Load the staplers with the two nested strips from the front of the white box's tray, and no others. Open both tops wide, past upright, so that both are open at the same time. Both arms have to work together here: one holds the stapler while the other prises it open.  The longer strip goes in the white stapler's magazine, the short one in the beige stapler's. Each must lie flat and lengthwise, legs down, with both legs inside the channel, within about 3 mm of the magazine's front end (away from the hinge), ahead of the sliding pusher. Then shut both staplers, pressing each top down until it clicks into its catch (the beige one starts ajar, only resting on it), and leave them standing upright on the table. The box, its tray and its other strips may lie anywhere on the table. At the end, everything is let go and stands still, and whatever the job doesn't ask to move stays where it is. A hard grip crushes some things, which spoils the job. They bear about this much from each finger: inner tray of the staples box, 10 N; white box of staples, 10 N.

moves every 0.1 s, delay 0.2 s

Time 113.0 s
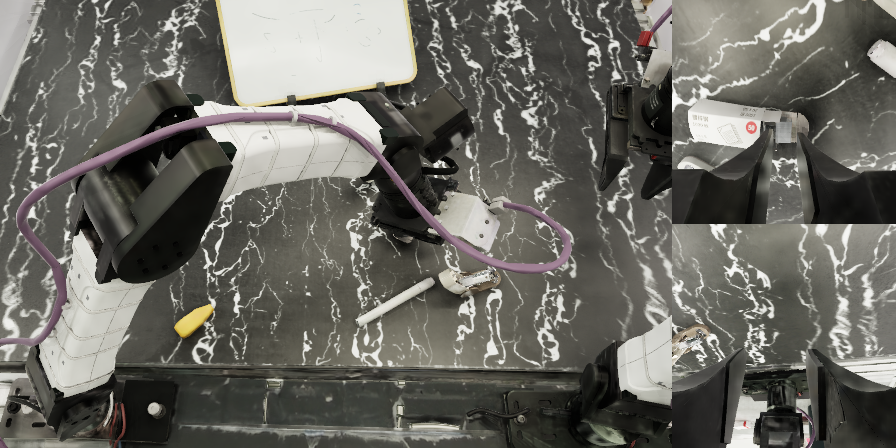C561 R593644345500600507598501479049 L528670343539592495454514412018

L502501501
L502501501
L502501501
L502501501
hold
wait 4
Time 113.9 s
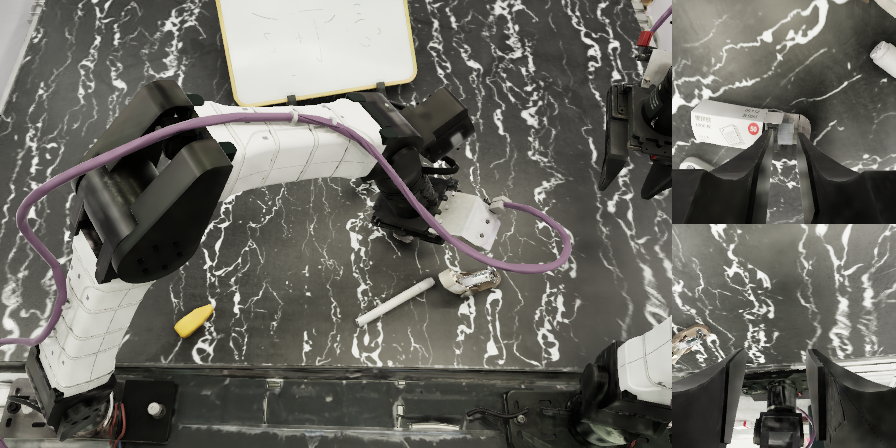C561 R593644345500600507598501479049 L528670343540592495455515412018

L500502499
L500503499
L499504499
L499504499
L499504499
L499503499
L499503500
L499502500
L499502499
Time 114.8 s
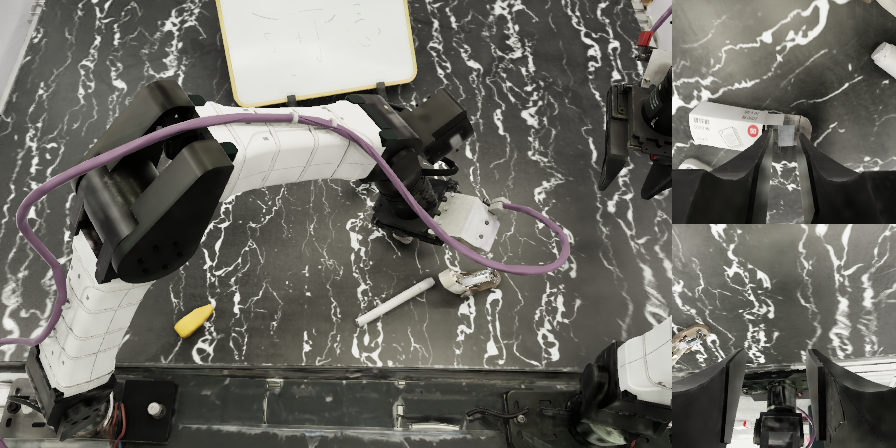C561 R593644345500600507598501479049 L528671343540591495455515412018

L499502499
L499502499
L499502499
L499502499
L499502499
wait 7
L500501499500500501495
L500501499500500501495
L500501499500500501494
L499500501500500500495
hold
hold
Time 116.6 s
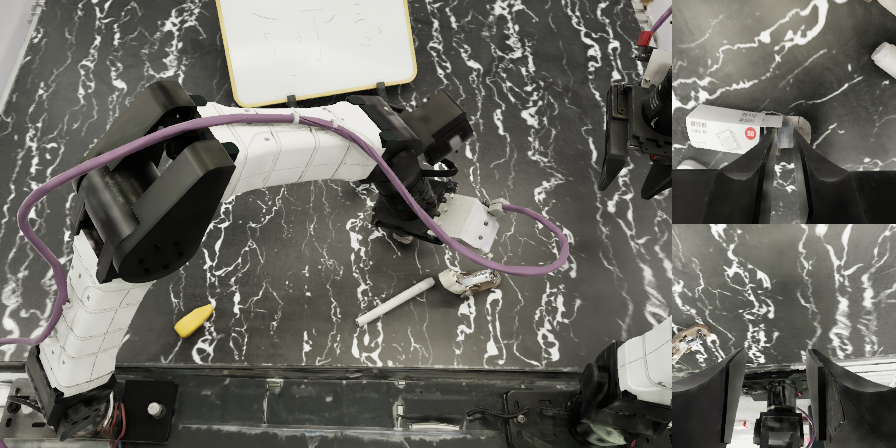C561 R593644345500600507598501479049 L528671343540592495455515412013

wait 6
L500498499
L500496499
L500495499
L500493500
L499490499
L499486499
L499480498498500501500
L499474498496500502500
L500467498492500503500
L502464498487500504500
L500476497488500504500
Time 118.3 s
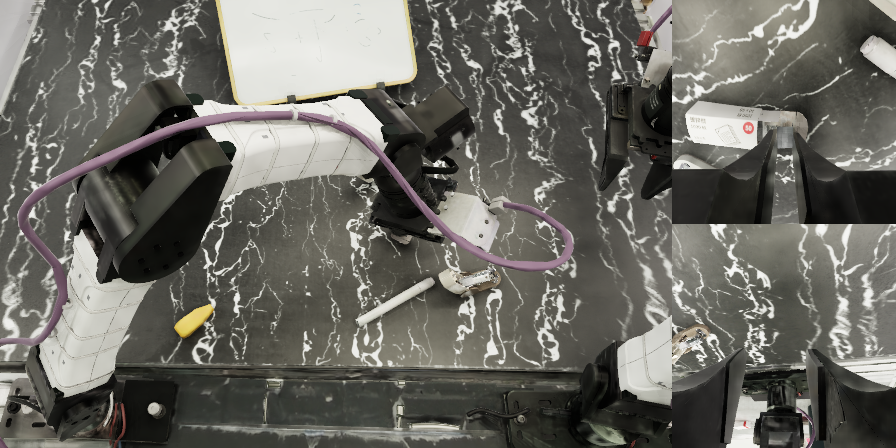C561 R593644345500600507598501479049 L527668342537593493454512412012

L494488496491500504500
L489497493494500504500
L493496495497500502500
L498495499
L500495500
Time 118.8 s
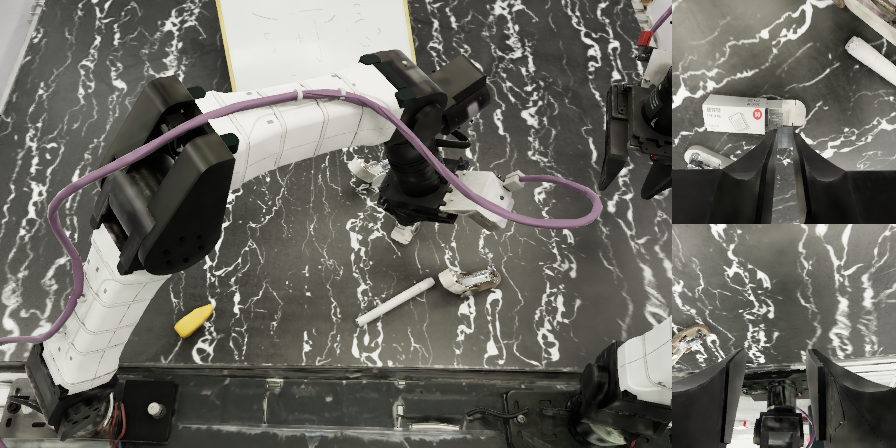C561 R593644345500600507598501479049 L528662342534593484454502411012

L501495501
L502495502
L502495503
L502495503
L502495503
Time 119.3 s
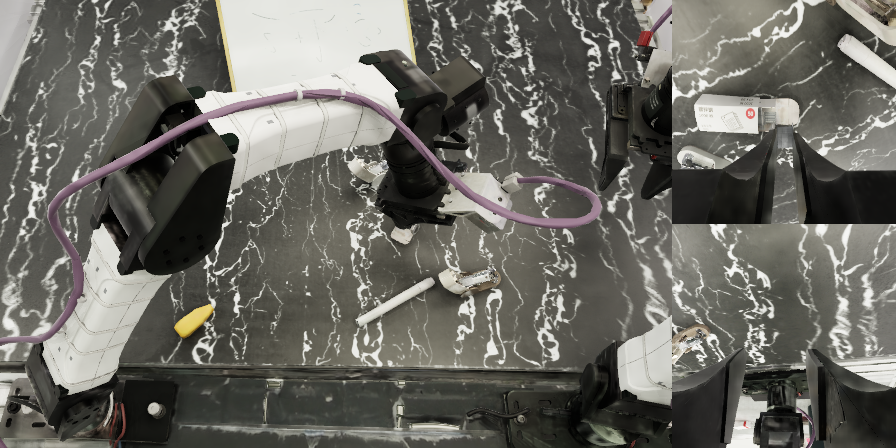C561 R593644345500600507598501479049 L527662341532593483454500411012

L502495502
L502496501
L501498501
L501498500
L501498500
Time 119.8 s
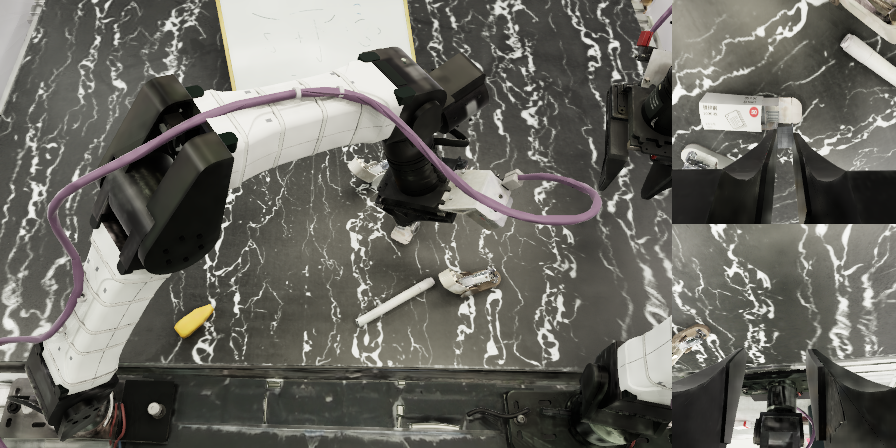C561 R593644345500600507598501479049 L528661341533593483454500411012

L501498500
L501498500
L501498500
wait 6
L500498508500492500500
L499498517500484501500
L498498524500476501500
L496501530501471502500
L493507531500468504500
L493511532500467505500
L495513532500467505500
L494517533499466506500
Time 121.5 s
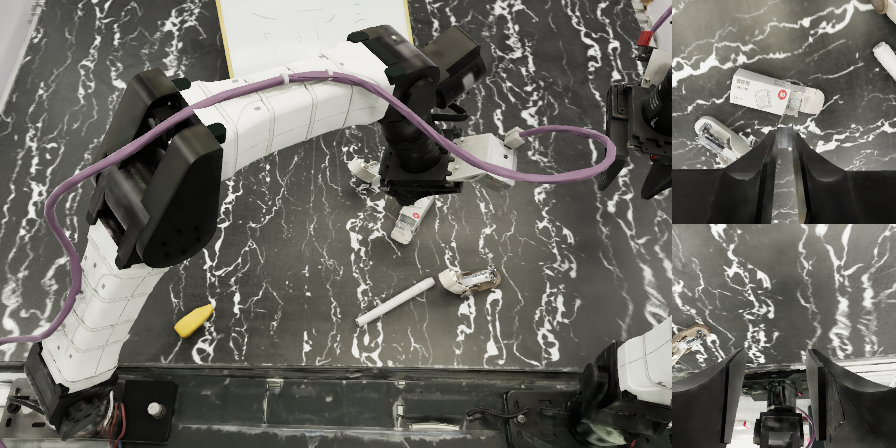C561 R593644345500600507598501479049 L528657349538592492477502403012

L492519532498466506500
L491518532498466506500
L489518529498468506500
L489517525498471506500
L489518520498474507500
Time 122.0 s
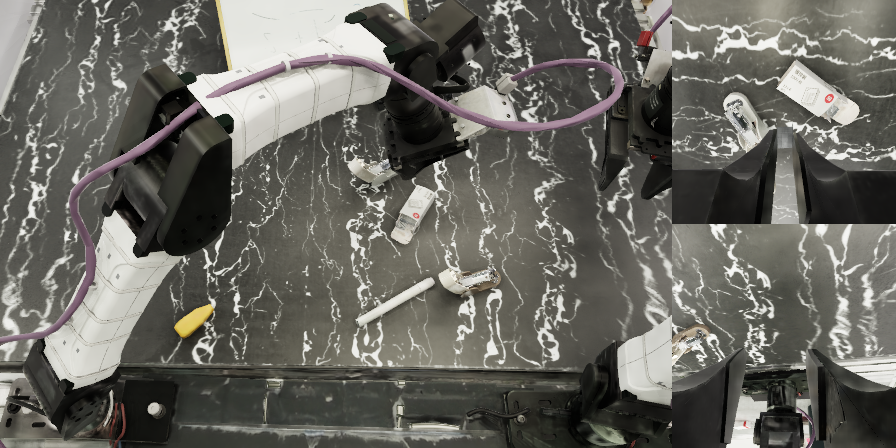C561 R593644345500600507598501479049 L529656359538592506511502401012

L490519514497481507500
L490519512497483506500
L489520511497485506500
L489519512498484506500
L490519514498484506500
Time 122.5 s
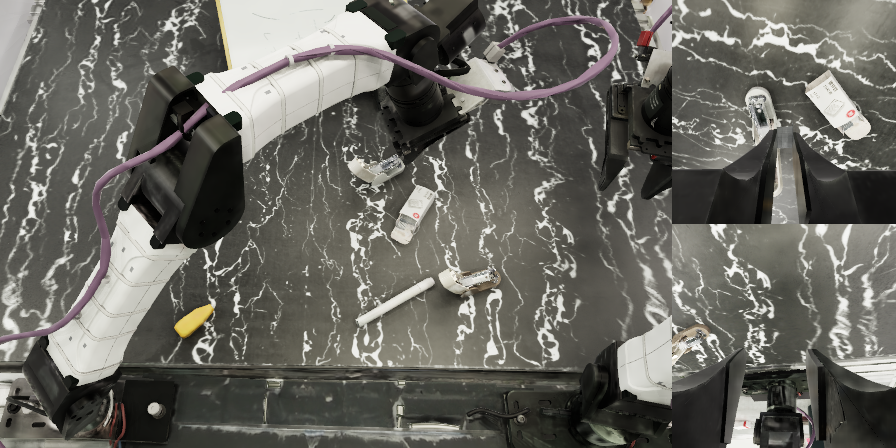C561 R593644345500600507598501479049 L529655365535593513533501406012

L491519514498484506500
L490519512498487506500
L489520508498490506500
L489520505498493506500
L491519504499494506500
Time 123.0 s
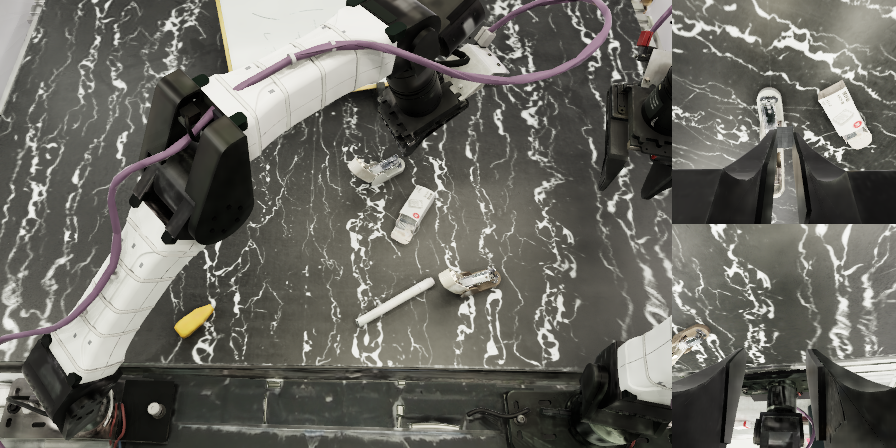C561 R593644345500600507598501479049 L528655369533593517545500411012

L492519504499495506500
L492519504499496506500
L494517504499497505500
L495512503499498503500
L497504503
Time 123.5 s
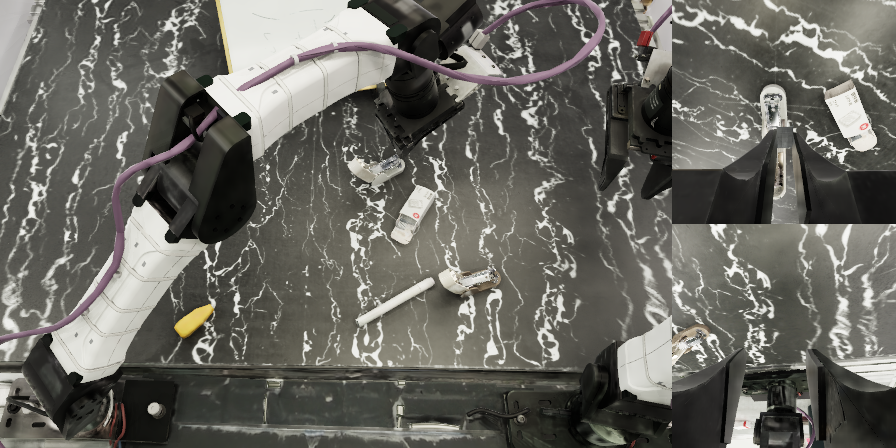C561 R593644345500600507598501479049 L527658369529594517548501412012

L500497502
L501496501
L502496500
L502496499
L502496500
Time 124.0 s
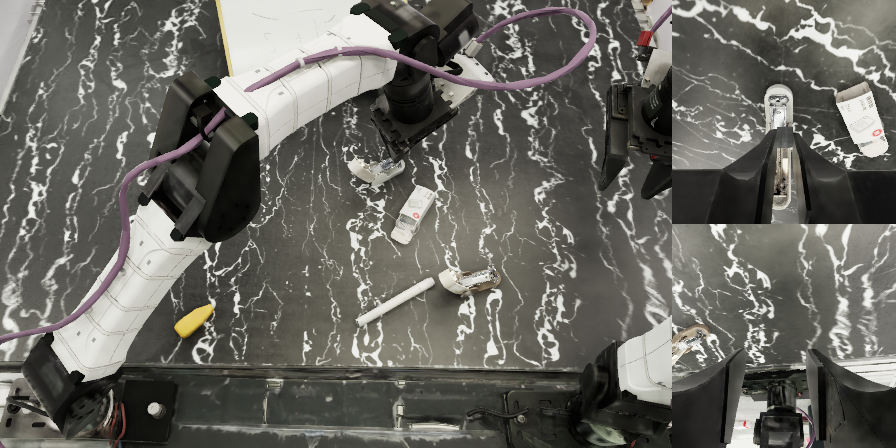C561 R593644345500600507598501479049 L526661370526595517550502413012

L502496500
L502496500
L502496500
L502496500
L502497500
L502497500
L502497500
L502497500
L502497499
L502497500
L502497500
L501497500
L500499502
L498501503500501498500
L497503504
L496506504
L494508503
L494509502
L495509501
L496505501
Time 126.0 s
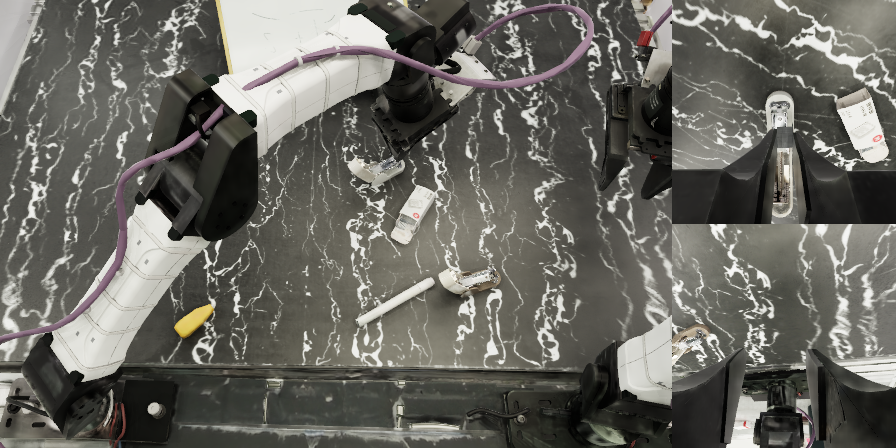C561 R593644345500600507598501479049 L526662371529594517550501413012

L496503501
L495503500
L494503500
L494503500
L494503500
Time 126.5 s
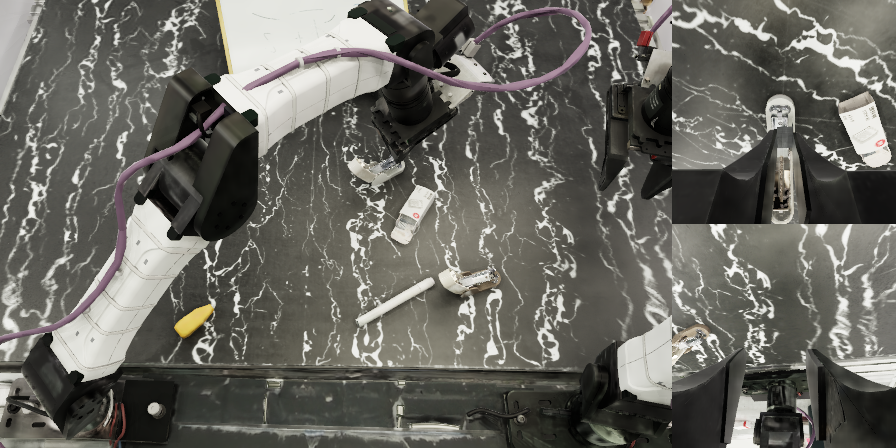C561 R593644345500600507598501479049 L526663371529594517550501413012

L494502500
L496501500
L498500500
hold
hold
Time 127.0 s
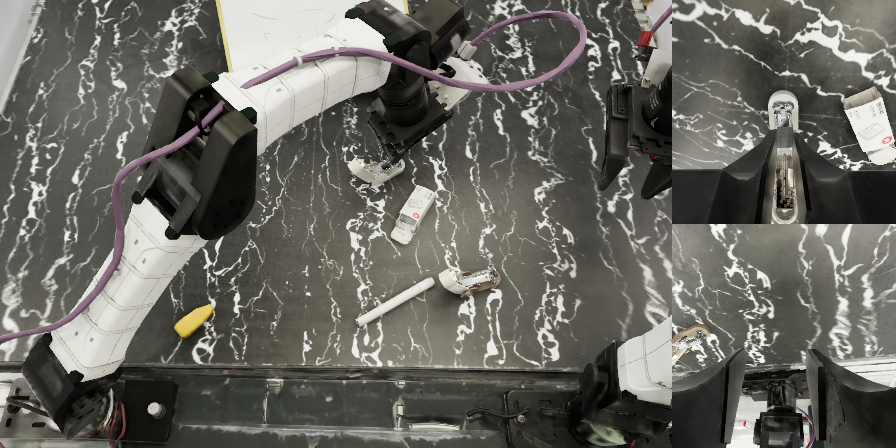C561 R593644345500600507598501479049 L525664371528595517549501413012

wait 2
L500502500
L500504500500501500500
L500505500
L500505500500502500500
L501505501
L501505502
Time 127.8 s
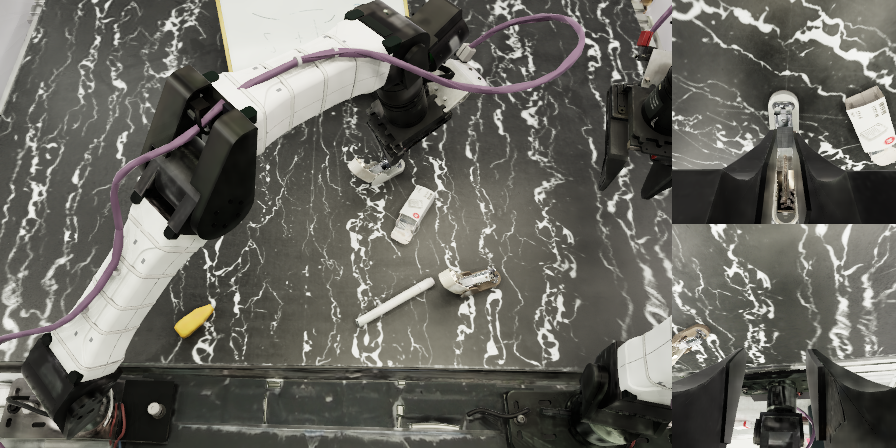C561 R593644345500600507598501479049 L525665371528595516549501413012

L501505502
L500504501501502500500
L500503502
L499503502501504500500
L500502501500501500500
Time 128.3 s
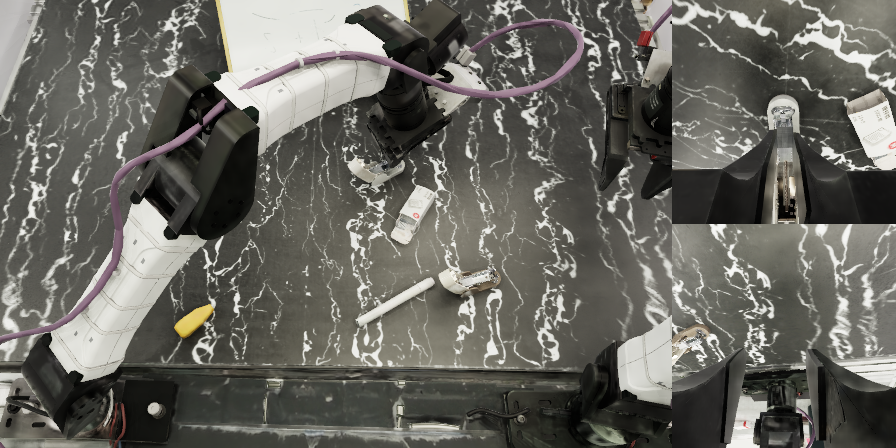C561 R593644345500600507598501479049 L525666371529594516547501412012

L500502500500499500500
L500502500499497500500
L500502499498495499500
L500502499498494499500
L500502499498494499500
L499502500499497500500
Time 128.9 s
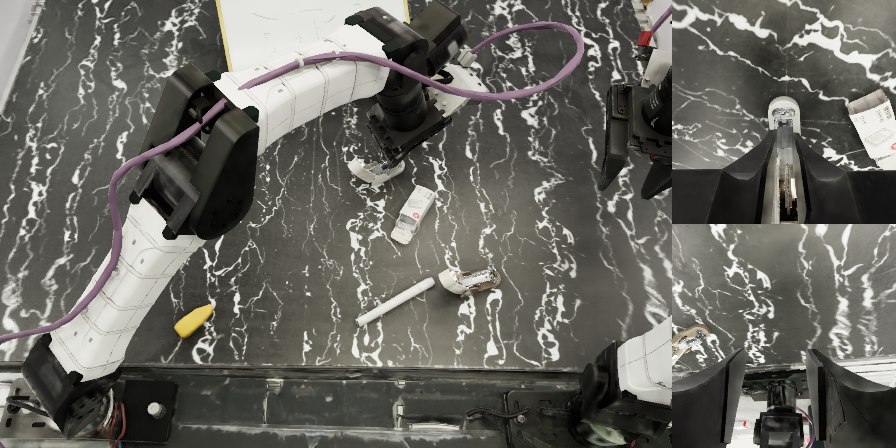C561 R593644345500600507598501479049 L525667371529594516546501411012

L499502500500500501500
L499502500
L499502501500501501500
L499502500
L499502500500500501500
L499502500
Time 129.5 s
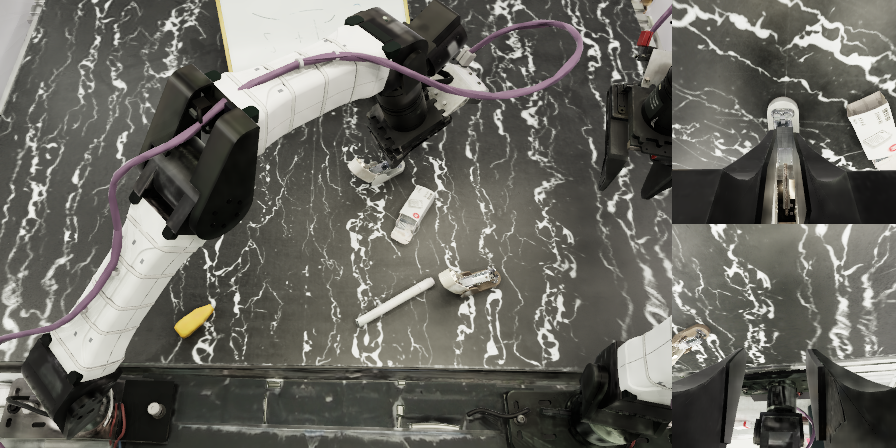C561 R593644345500600507598501479049 L525667371529594516547501412012

L499502500
L499502500
L499502500
L499502500
L499502500
L499502500
L499502500
L499502500
L499502500
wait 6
L500501500499500500510
L500501499499500500510
L500501500499500500508
hold
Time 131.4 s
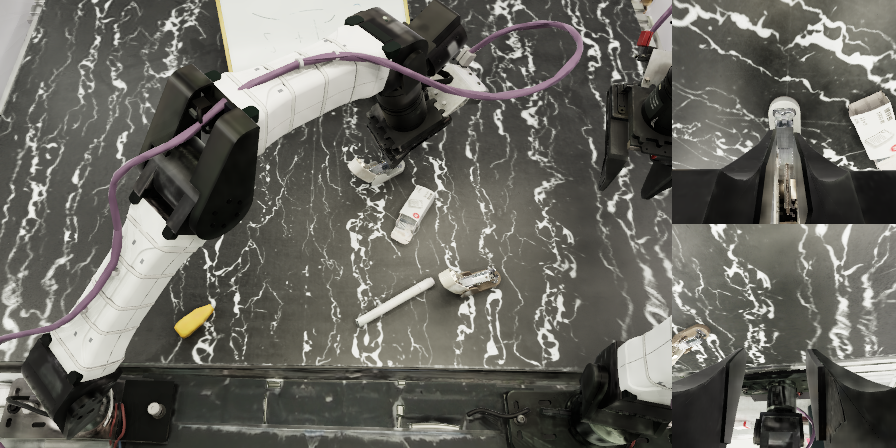C561 R593644345500600507598501479049 L525667371529594517547501412016

hold
L501502501
L500504500
L500504499
L500498499
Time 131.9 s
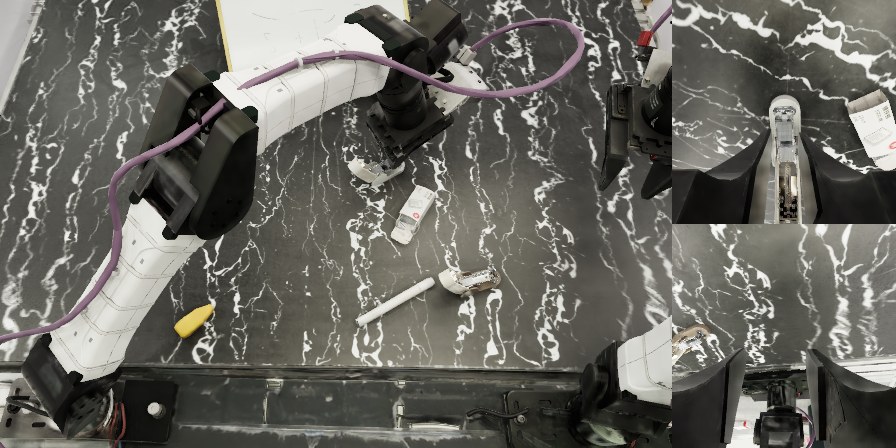C561 R593644345500600507598501479049 L525666371529594517547501412021

L500492499
L497477498502498495500
L493464495504497491500
L493467495504497491500
L500462501506498490500
L509465507507499490500
L508478503505500493500
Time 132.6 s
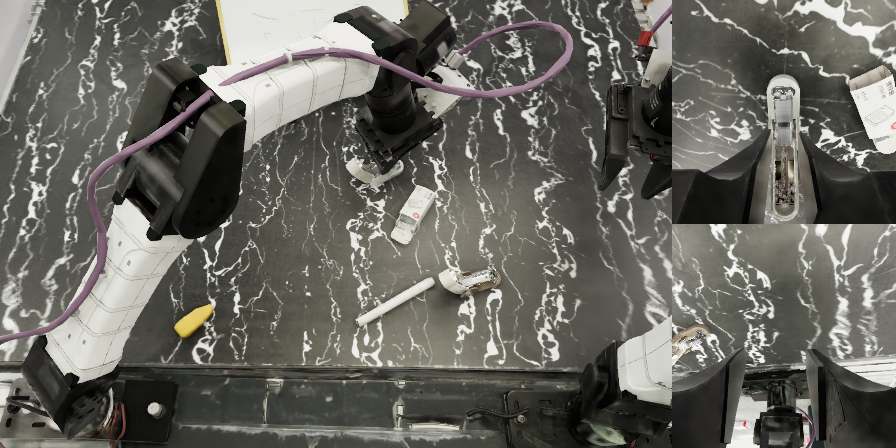C561 R593644345500600507598501479049 L521665369527595515548500413021

L505486500503500495500
L504486500502500496500
L504486500502500496500
L504486501502500496500
L503488501502500497500
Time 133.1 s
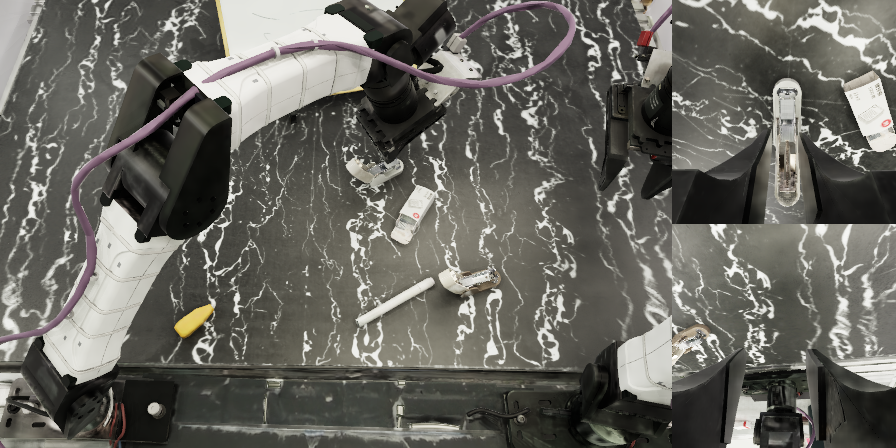C561 R593644345500600507598501479049 L522660370533593519549500413021

L501494500
hold
L498507498
L498507498
L499506499
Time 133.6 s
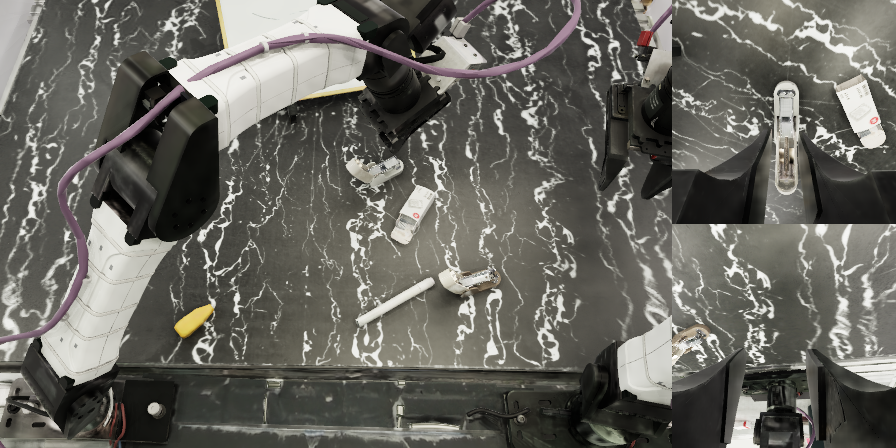C561 R593644345500600507598501479049 L524655371537590521549500413021

L500504500
L500504500
L500504500
L500504500
L500504500
L500504500
L500503500
L500503500
L500503500
L500503500
L500503500
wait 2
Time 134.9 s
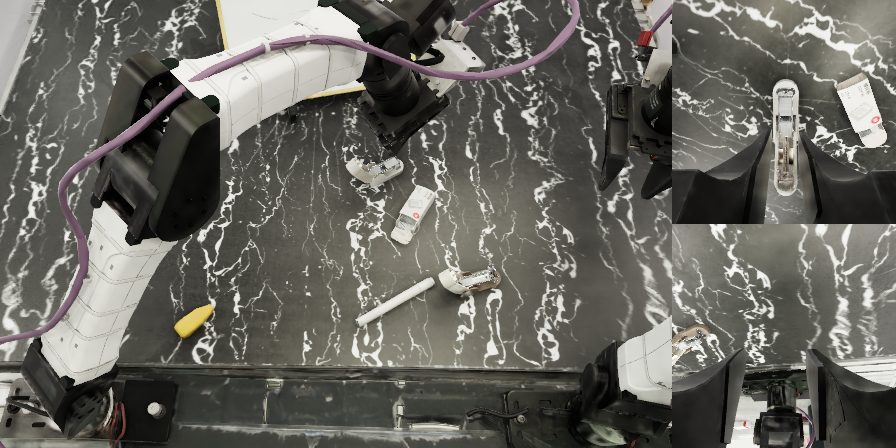C561 R593644345500600507598501479049 L523656371536591521549500413021

hold
hold
hold
hold
hold
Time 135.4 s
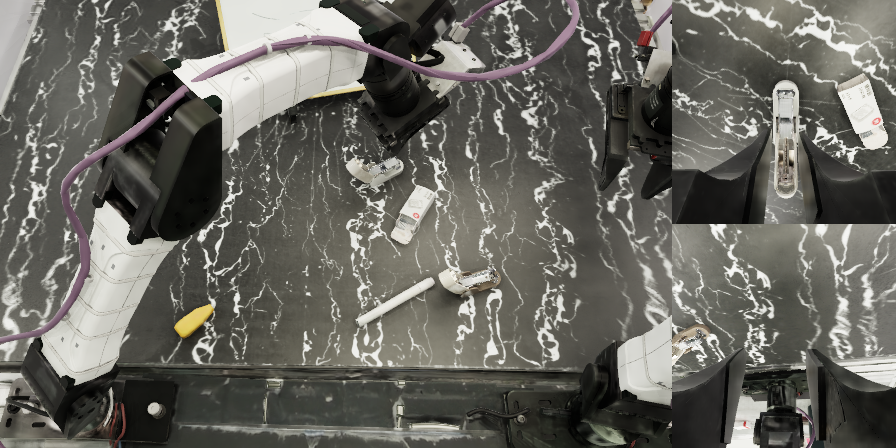C561 R593644345500600507598501479049 L523657371536591521549500413021

L501502493499507504488
L503504487498515507488
L503507481497521510491
L503510475496526513500
L503512468495529514500
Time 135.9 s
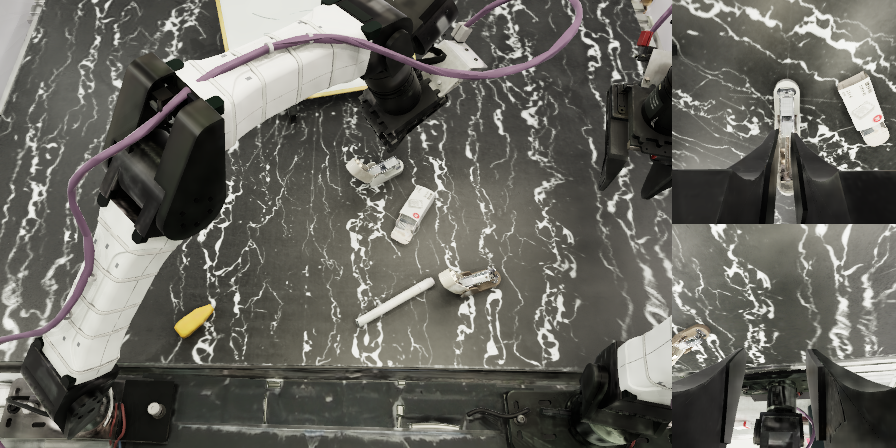C561 R593644345500600507598501479049 L523656371535592520548501412009

L503511467496530515500
L500511467496530515500
L498510469497530515500
L497510471499530516500
L496510472500530516500
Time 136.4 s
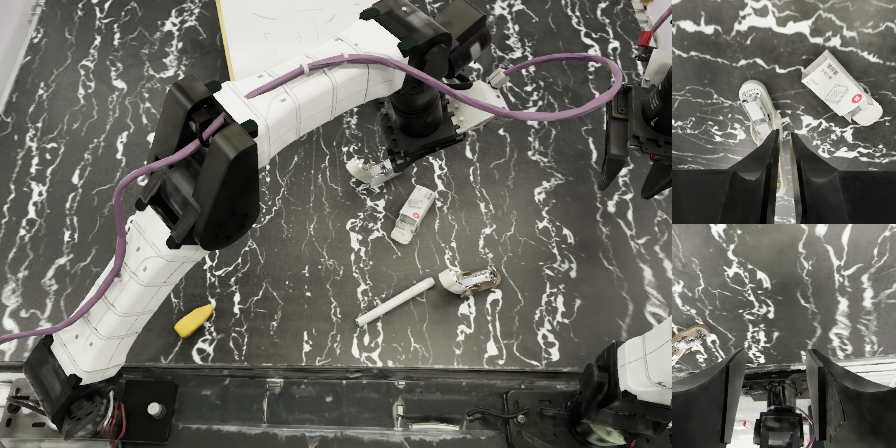C561 R593644345500600507598501479049 L526659362525596508517503401008

L496510473502529516500
L496509474503529516500
L495509477504528515500
L494509480504525515500
L493511483503521514500
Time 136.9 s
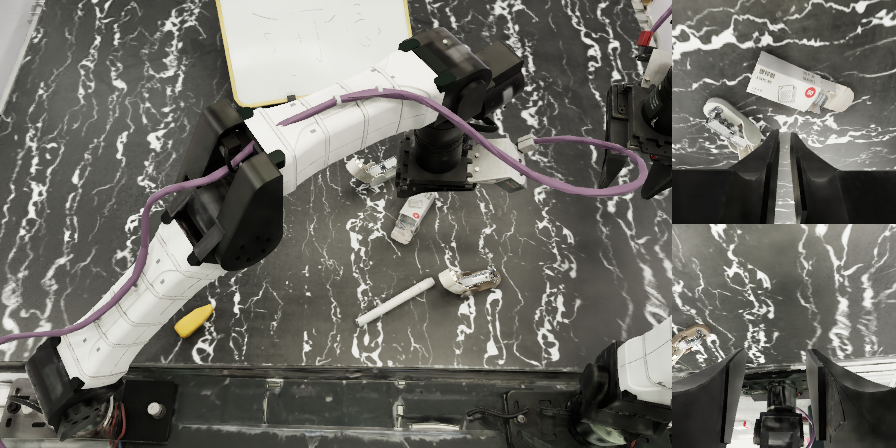C561 R593644345500600507598501479049 L528662353514599503487505401008

L491508489502515511500
L491509491501513510500
L490510491501512510500
L491509489502513510500
L492509486502513510500
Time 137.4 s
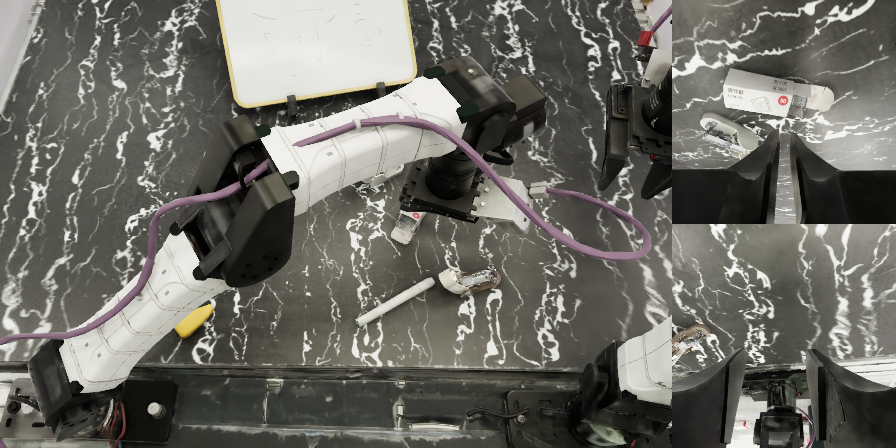C561 R593644345500600507598501479049 L529663348505600506465507407008

L494507486502514509500
L497501491503511505500
L497498496503508503500
L497495499502505502500
L498491501502504500500
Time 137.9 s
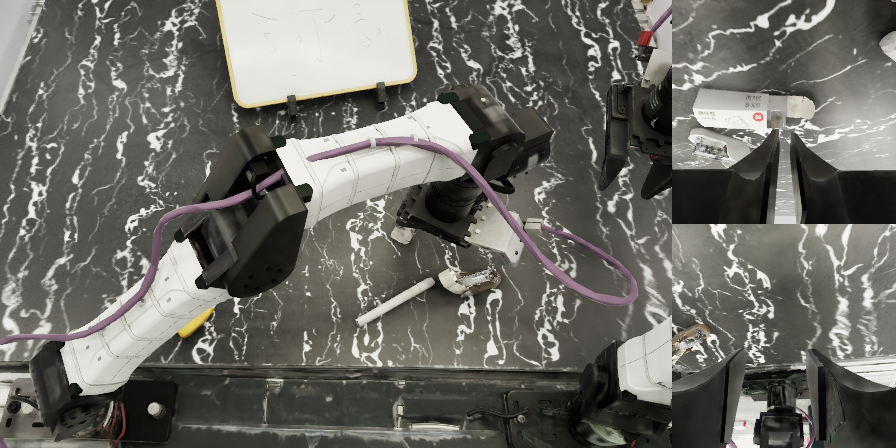C561 R593644345500600507598501479049 L527667343497600507453504412008

L499490500502503500500
L499490500502503500500
L498490499502503500500
L499490499
L499491499
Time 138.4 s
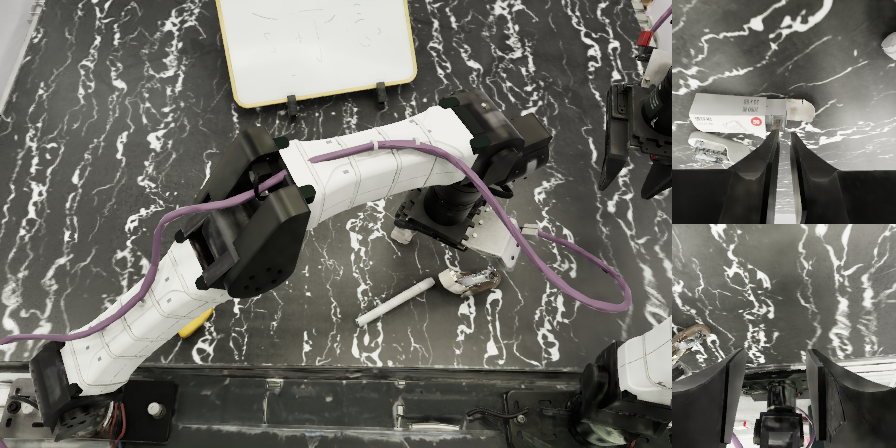C561 R593644345500600507598501479049 L527668344496600508451505413008

L501494499
hold
L499502499
L499503499
L499503499
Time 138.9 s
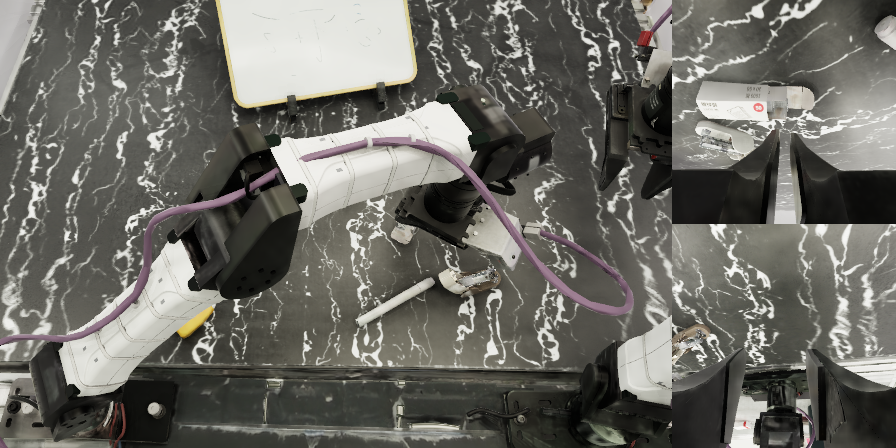C561 R593644345500600507598501479049 L527665344497600509450507414008

L499503500
L499503500
L499503500
L500502500
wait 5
L501504500
L501506500499501500500
L501508500
L501511500
L501513500499502500500
L501514499499503500500
L502514500
L502512500
L503510501
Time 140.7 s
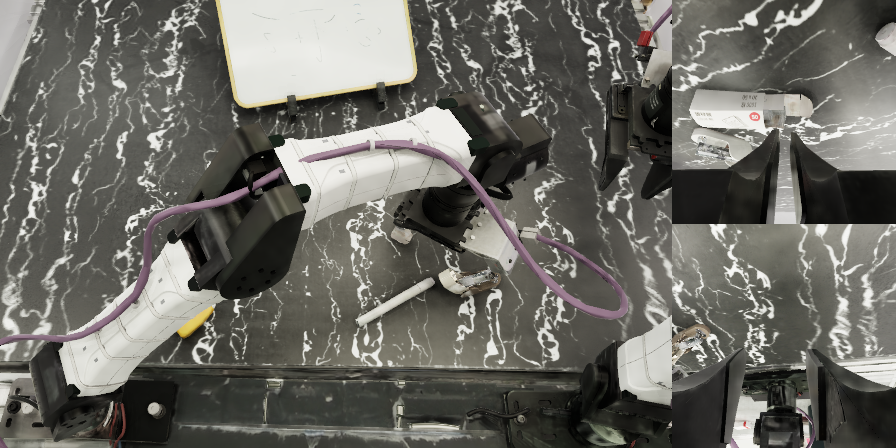C561 R593644345500600507598501479049 L526668343496600509449506414008

L503512500
L502510500
L501510499
L500510499
L500509499
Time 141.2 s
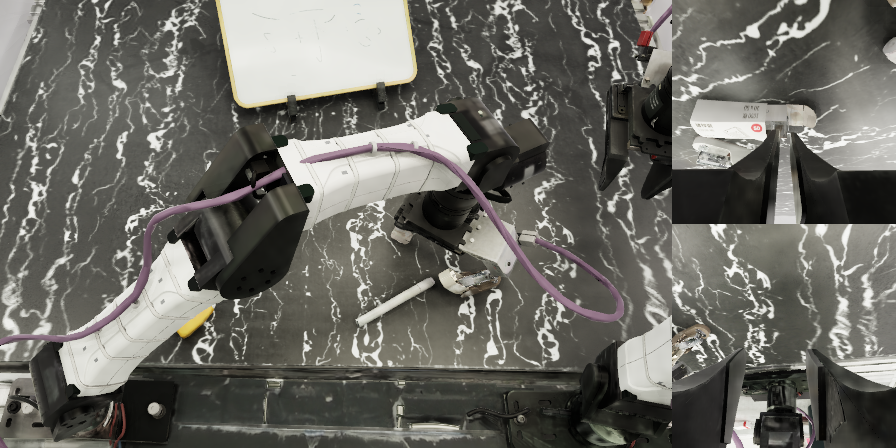C561 R593644345500600507598501479049 L527669344497599510448507415008

L500508499
L499508498
L499508498
L500505499
L502502500
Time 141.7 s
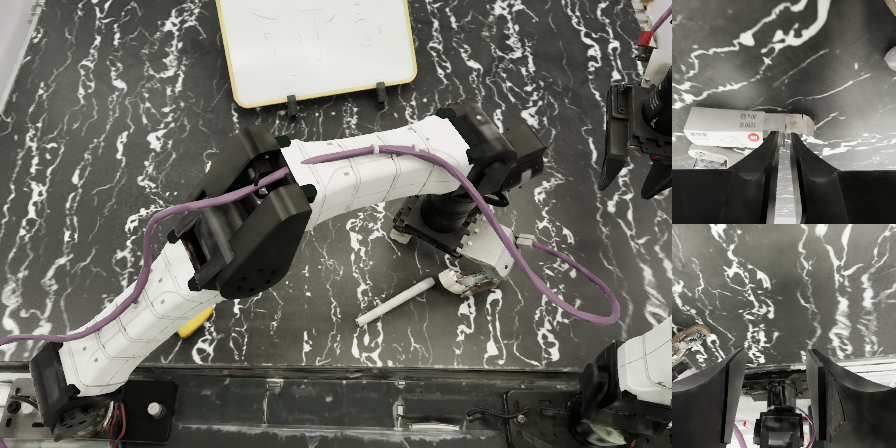C561 R593644345500600507598501479049 L527671344497600509448506415008

L501503499
L501502499
L501502499
hold
hold
hold
